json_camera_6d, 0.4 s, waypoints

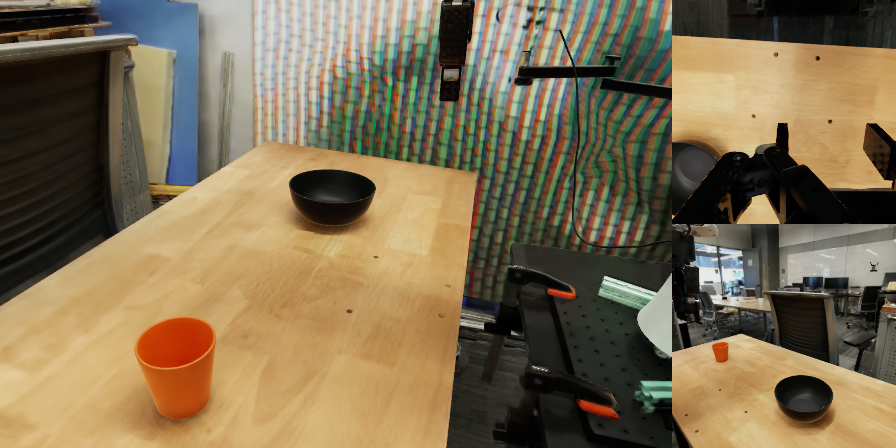R 137 -162 541, 3 88 47, -25 46 -85, 55. Camera 407, 6 -89 -46
{"arm": {"position": [0.137, -0.162, 0.541], "rotation": [0.967, 0.094, -0.236, -0.253, 0.465, -0.849], "gripper": 0.055}}

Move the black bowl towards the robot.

{"arm": {"position": [0.038, -0.137, 0.682], "rotation": [0.963, 0.130, -0.236, -0.268, 0.547, -0.793], "gripper": 0.044}}
